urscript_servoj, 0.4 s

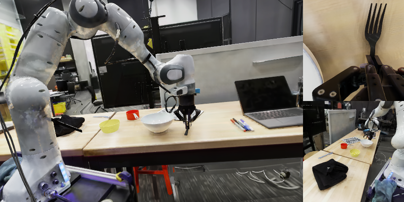R joints -28 30 -17 -110 13 138 125, 444 -431 25, 0 3 -100, 2 -100 -3, 8. Camera -378 -590 367, 90 37 -23, 35 -93 -12
servoj([-0.4896, 0.5317, -0.2982, -1.9237, 0.2349, 2.4108, 2.1901])
rq_move(232)

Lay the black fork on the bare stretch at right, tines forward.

servoj([-0.4846, 0.5726, -0.3007, -1.8952, 0.2299, 2.4472, 2.2104])
rq_move(255)
